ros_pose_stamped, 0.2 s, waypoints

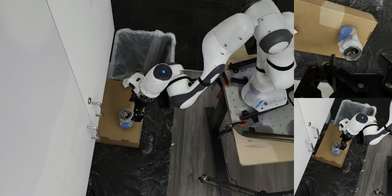R 620 92 239, 37 -1 -93, 1 100 0, 88. Camera 624 741 1714, -5 -43 -90, -99 11 0
pose: {position: {x: 0.6198, y: 0.0917, z: 0.2395}, orientation: {x: 0.004, y: 0.982, z: -0.002, w: 0.188}}
gripper: {position: 0.0878}

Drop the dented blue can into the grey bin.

pose: {position: {x: 0.6245, y: 0.0908, z: 0.2288}, orientation: {x: 0.004, y: 0.982, z: -0.003, w: 0.187}}
